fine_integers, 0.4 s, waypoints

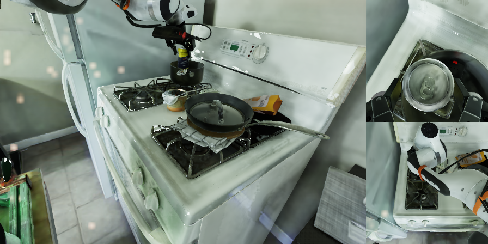R 789 353 160, 44 21 -87, 41 -91 -1, 74. Camera 231 -365 341, 53 66 -53, 79 -61 4
78865,35267,15956,-28655,-6148,-7358,7447

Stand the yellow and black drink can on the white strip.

79176,35342,15955,-28734,-6133,-7634,1628
